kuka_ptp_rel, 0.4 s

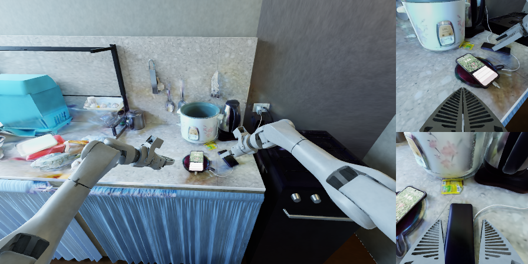R joints -4 -29 -39 -70 41 -56 7, 762 -156 33, 58 27 -77, 42 -91 0, 89. L joints 34 31 12 -104 -9 57 -38, 658 150 70, 59 -47 -66, -63 -78 -1, 0. Base. Camera 51 23 626, 85 0 -53, 0 -100 1

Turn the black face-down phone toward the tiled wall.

R: PTP_REL {A1 0.15, A2 -0.01, A3 -0.18, A4 0.00, A5 0.00, A6 0.32, A7 0.24}
R: GRIP(87.9)
L: PTP_REL {A1 0.00, A2 0.04, A3 -0.18, A4 0.00, A5 -0.41, A6 0.00, A7 -0.13}
